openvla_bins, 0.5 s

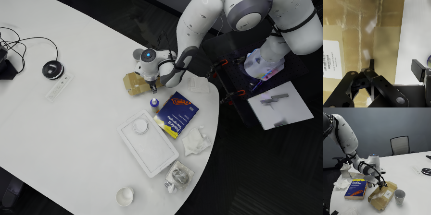R -60 -129 1107, 0 29 96, 34 90 -27, 67. Camera 1096, 0 -28 -96

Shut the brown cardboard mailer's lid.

128 123 113 128 128 129 193
